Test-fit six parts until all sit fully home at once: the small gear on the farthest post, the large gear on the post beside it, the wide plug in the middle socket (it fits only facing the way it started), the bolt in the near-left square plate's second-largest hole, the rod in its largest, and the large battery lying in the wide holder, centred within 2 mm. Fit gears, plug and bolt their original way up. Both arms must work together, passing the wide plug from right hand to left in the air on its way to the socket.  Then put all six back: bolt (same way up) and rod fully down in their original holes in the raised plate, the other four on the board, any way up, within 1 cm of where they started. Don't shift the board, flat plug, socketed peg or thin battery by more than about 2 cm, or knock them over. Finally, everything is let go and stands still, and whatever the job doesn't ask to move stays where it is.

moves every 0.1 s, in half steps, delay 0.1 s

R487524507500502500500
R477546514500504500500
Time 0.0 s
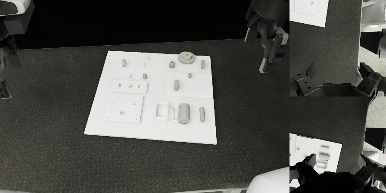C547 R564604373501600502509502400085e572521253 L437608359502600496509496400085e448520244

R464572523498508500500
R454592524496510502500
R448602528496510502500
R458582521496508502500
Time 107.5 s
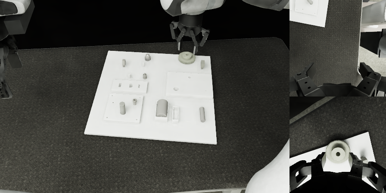C547 R542667459501600499590499457047e565549357 L437608359502600496509496400085e448520244

hold
hold
R498496500
R498496500
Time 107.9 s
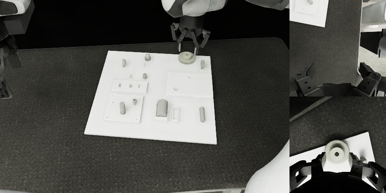C547 R542668458500600499591499458047e565549357 L437608359502600496509496400085e448520244

R500496500
R500496500
R500496500
R500496500
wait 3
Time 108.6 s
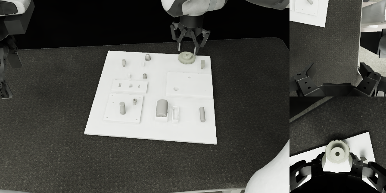C547 R542667459500600499591500458047e565549357 L437608359502600496509496400085e448520244

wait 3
R500508498
R500514498
R500520498
R500518500
R500520502
R500522504
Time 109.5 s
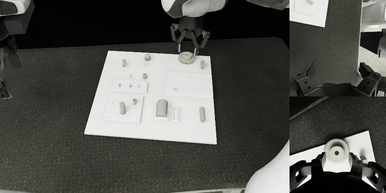C547 R542668458500600498591499458047e565549357 L437608359502600496509496400085e448520244

R502526506
R501528508
R501524510
R501520510
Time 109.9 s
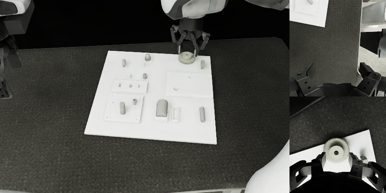C547 R542670457500600498591499458047e565549357 L437608359502600496509496400085e448520244

R501516510
R501514510
R501514510
R501514510
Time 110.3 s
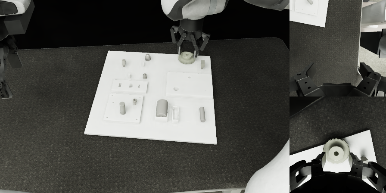C547 R542670457500600498591499458047e565549357 L437608359502600496509496400085e448520244

R499510508
R497506508
R497500508
R497498508
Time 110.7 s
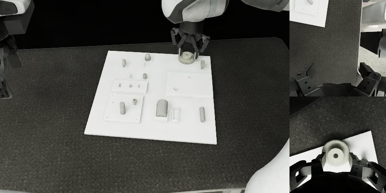C547 R542672458500600499591500458047e565550358 L437608359502600496509496400085e448520244

R500498506
R500498502
hold
hold
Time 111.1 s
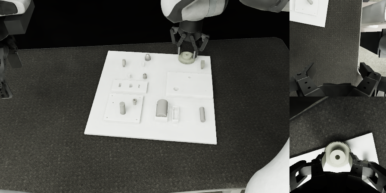C547 R542672459500600499591500458047e565551358 L437608359502600496509496400085e448520244

hold
hold
R500500498500502498460
R500500498500502498460
R500500498500500498460
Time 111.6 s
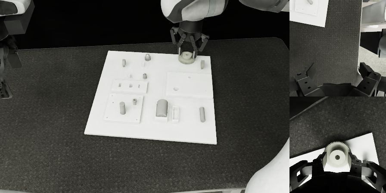C547 R542672459500600499591500458038e565551358 L437608359502600496509496400085e448520244

R500498498500500500467
R502500498500500500469
R502500498500500500469
R502500498500500500469
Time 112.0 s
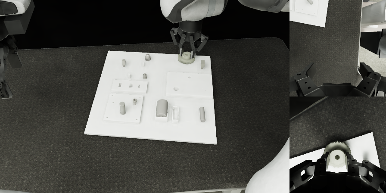C547 R542672459500600500591500457031e565551358 L437608359502600496509496400085e448520244

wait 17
R498490496
R498480496
R498464496
R498448498
R485430493
R473418490
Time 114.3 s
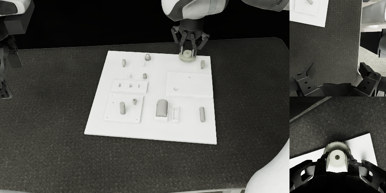C547 R543669459500600500590500457031e565549357 L437608359502600496509496400085e448520244

R443432481
R422450474
R406470468
R398486466
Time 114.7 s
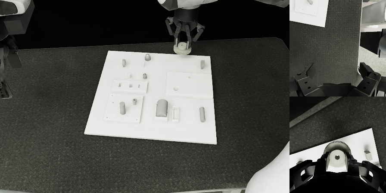C547 R535661458500600500591500458031e563546355 L437608359502600496509496400085e448520244

R400492468
R404492470
R435492481
R437492483
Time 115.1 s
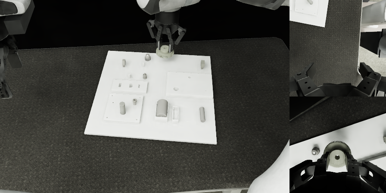C547 R520661453499600500591500458031e558545353 L437608359502600496509496400085e448520244

R441492485
R439494487
R441494489
R448494492
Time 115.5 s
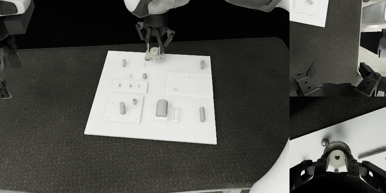C547 R511661451500600500591500458031e555545353 L437608359502600496509496400085e448520244

R460502497
R470508502
R478512504
R479516506
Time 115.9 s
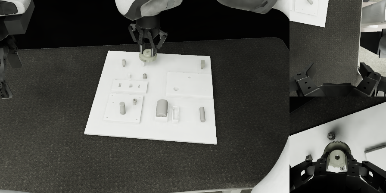C547 R506661448500600500591500458031e553545352 L437608359502600496509496400085e448520244

R479516508
R477516510
R475516512
R477512516
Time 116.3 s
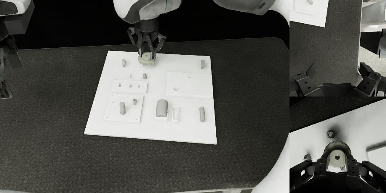C547 R506664447501600499591499458031e552546353 L437608359502600496509496400085e448520244

R478506518
R480502520
R482500521
R484500521
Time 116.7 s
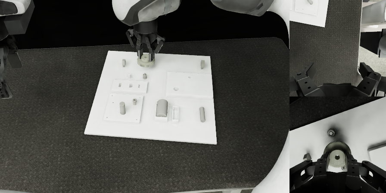C547 R505665447501600498591499458031e552547353 L437608359502600496509496400085e448520244

R484500521
R487502517
R491502511
R495502508
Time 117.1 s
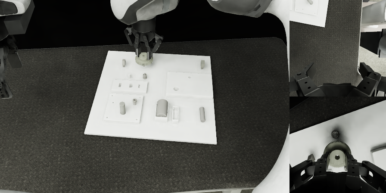C547 R503664449500600499591500458031e551548354 L437608359502600496509496400085e448520244

R502502504
hold
R504498498
R502498496
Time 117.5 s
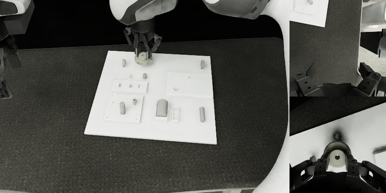C547 R503665450500600500590500457031e550549354 L437608359502600496509496400085e448520244

R500498496
R500498496
R500498496
R500498496
R500498496
R500496496
R498500496
R498504494
R498508494
R498510496
R500512496
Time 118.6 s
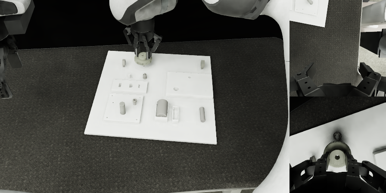C547 R502665450500600500591500458031e550549354 L437608359502600496509496400085e448520244

R500514496
R500514496
R500514498
R500514498
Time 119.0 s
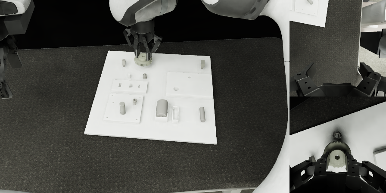C547 R502666449500600499591499458031e550550355 L437608359502600496509496400085e448520244

R500514500
R500514500
R500514500
R498514502
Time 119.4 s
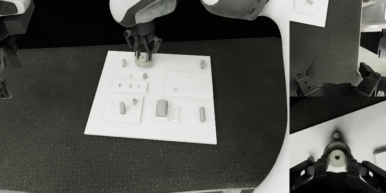C547 R503667449501600499591499458031e550550355 L437608359502600496509496400085e448520244

R498514502
R498512502
R498510504
R498510504
R498510504
R498510504
R498510504
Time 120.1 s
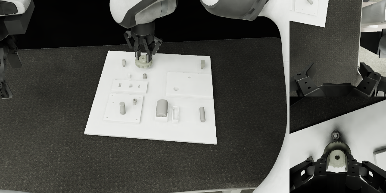C547 R503668449501600499591499458031e550550355 L437608359502600496509496400085e448520244

R498508502
R498504500
hold
R500496500
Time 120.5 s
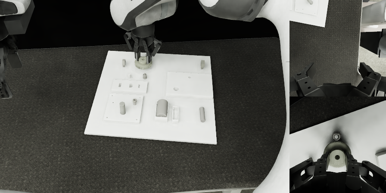C547 R502669449500600499591499458031e550551356 L437608359502600496509496400085e448520244

R500494500
R500496500
R500496500
R500496500
R500496500
R500496500
R500496500
R502502500
R502508500
R502512500
R502516500
R502520500
R502526500
R502524500
R502522500
R502516500
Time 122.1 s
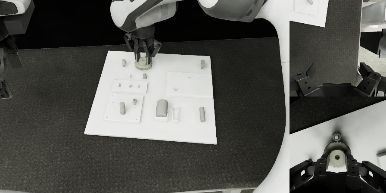C547 R502671449500600499590500457031e550552356 L437608359502600496509496400085e448520244

R502514500
R502510500
R502508500
R502504500
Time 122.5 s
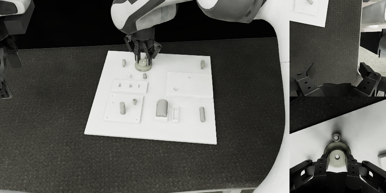C547 R503672449500600499590500457031e550552356 L437608359502600496509496400085e448520244

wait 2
R500500502 L501504508500492502500
R500498502 L501506514500482504500
R500498500500500498516 L504512528500468506500
R500498500500500500516 L503516540499458508500
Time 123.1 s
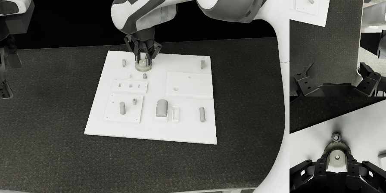C547 R503672449500600499591500457031e550552356 L437608359501600497513496401085e448520245

R500490500500500500516 L504520550497452510493
R502480502500500500509 L505522557495448510493
R502468500 L505522561495446510492
R502456500 L507522563495444508500
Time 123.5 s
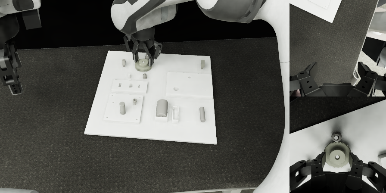C547 R502672449500600500591500458047e550552356 L437610364497600496535498407078e450518250

R512434499 L507522563495444508495
R522416496500498498500 L507522563493444507500
R553424486502492496500 L507522559494450505495
R580438476507486493500 L508520555494456505500
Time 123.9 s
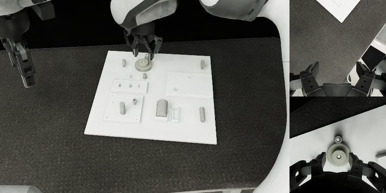C547 R503666451500600502591501457047e550550355 L438612370493599493559498420072e452515260

R603456466509480491500 L506518553494460504500
R581472466506484495500 L503514540496472502500
R581480464508482495492 L503514538496472502500
R585484465512480495492 L503514536496470504500
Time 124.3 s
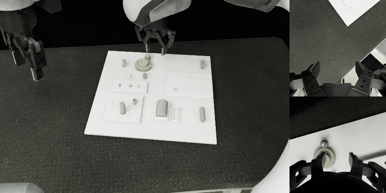C547 R514662451503600507593500463046e554543351 L439614375493599489573498431069e452514268

R595484466515478493494 L505514539494466504500
R577484466510482495500 L503512532494474504500
R581482464510482495500 L503514534494474504494
R583480467512480495500 L501514534492472503494
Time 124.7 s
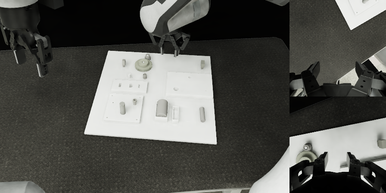C547 R526662449505599515595499470039e558538347 L440616379493599488582498442069e451513274

R595480468516476495500 L501514536490468505495
R577482470512482497500 L502512528490474503500
R581482468512482497492 L502512528490474503500
R583482469514480497492 L500514530490472505500
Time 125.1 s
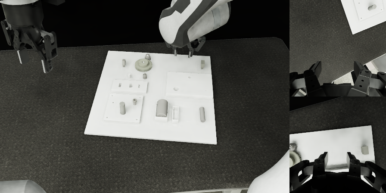C547 R538662447505597523598500478037e562534344 L440617382494599485589498454063e450513279

R593484469516478495494 L499514532488468505500
R575484470510482495500 L500512526490474505500
R563502471508486497500 L499514532488468505495
R550518476508486497500 L501518538486460505495
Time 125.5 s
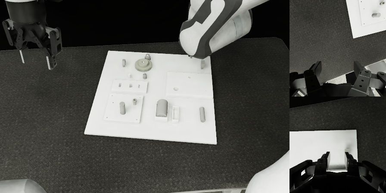C547 R550662445504595531599500487030e566532342 L441619386496598482595498469062e448513286

R534516481506488498500 L500520546484454505493
R521510486502492498500 L502522552484450503500
R511502493 L504526554484448503495
R504496498 L506526555482448501500
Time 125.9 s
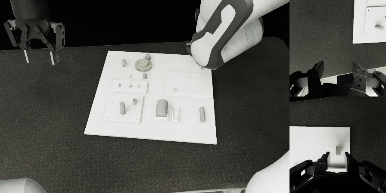C547 R554665443504594533600500490030e567532342 L441620391499597478599499489054e446514293

R504496498 L508526555482446499495
R506496498 L510526555482446497500
R506496498 L512524555482444495495
R506496498 L514524555483444493500
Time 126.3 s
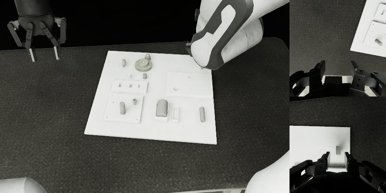C547 R554665443504594533600499491030e567532342 L441623397504596473599500515049e443516303

R504496498 L514524555483444493495
R502496498 L512524553485444493500
R500496498 L512526553485444491495
R498496498 L514526553485444491500
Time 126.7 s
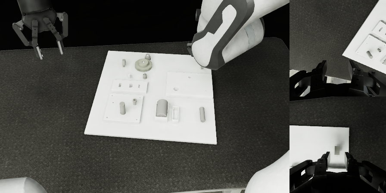C547 R555665443504594533600499492030e568532342 L443626404513595470591500541043e440520312

R498496498 L514526553483444489495
R498496498 L514524549485448489500
L511520539487460491500
L509518535489466491500
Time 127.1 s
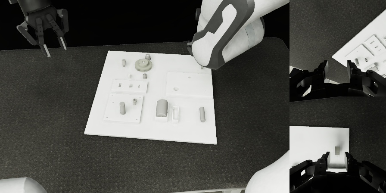C547 R554664443504594534600499492030e568532341 L444628411524593471578499563038e437523318

L510516531489468491500
L510514529491470491500
L510514527491472491500
L508516525491474491495
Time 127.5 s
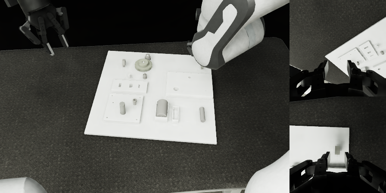C547 R554664443504594534600499492030e568531341 L444629415530591473568500573038e435525321

L508516525491474491495
L508518525493476493500
L506516521495482494500
L507514517494488496500
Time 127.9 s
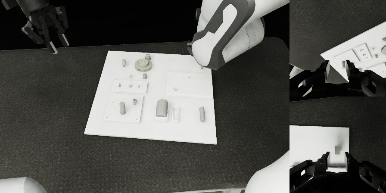C547 R554664443504594534600499492030e568531341 L445630417534590474560500580033e435526323

L505512514496492496500
L505512512496494496500
L505512510496494496500
L505512510496494496500
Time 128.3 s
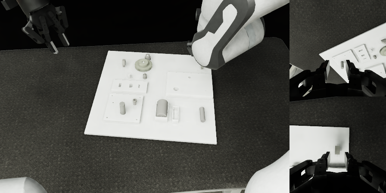C547 R554664443504594534600499492030e568531341 L445630418535590474558501581033e434527324

L503512508498496496500
L502508506
L502504504
hold
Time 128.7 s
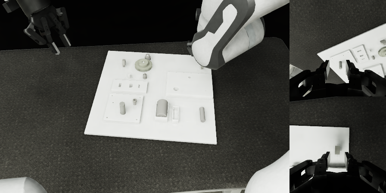C547 R554664443504594534600499492030e568531341 L445632419537589474556500583033e434528325

hold
L500496498
L500496496
L500498496
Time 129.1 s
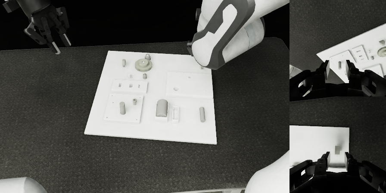C547 R554664443504594533600499492030e568531341 L445632419538589474556500583033e434528326

L500498496
L500498496
L500498496
L500498496
R500514502 L500498496
R500522502 L500498496
R500530502 L500498496
R500536502 L500498496
R500538504 L500498496
R500538506 L500498496
R497530510 L500498494
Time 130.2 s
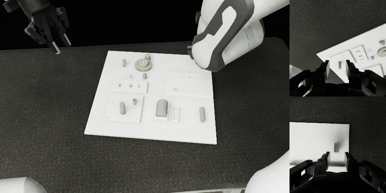C547 R555667441504595532600499492030e568532342 L445632419538589475556500583033e434528325

R497530514 L500500494
R495530516506502502500 L500500496
R497526518506502502500
R497522518506502500500
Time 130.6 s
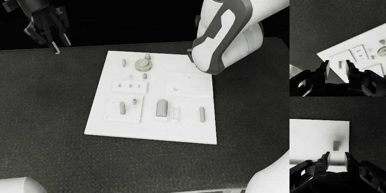C547 R555670441504595531600498492030e567533343 L445632419538589474556500583033e434528325

R496516520506500500500
R494514520506500500500
R494512520506500500500
R494512520506500500500
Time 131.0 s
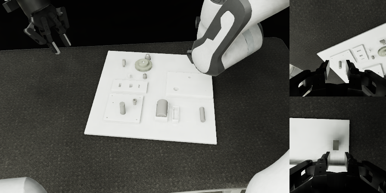C547 R555670441504595531600498492030e567534344 L446632419538589474556500583033e434528325

R497514518
R497512512
R499508508
R500502504
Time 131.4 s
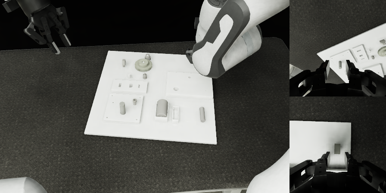C547 R554672443504594533600499492030e566535346 L446632419538589474556500583033e434528325

hold
R500494500
R500494498
R500496496
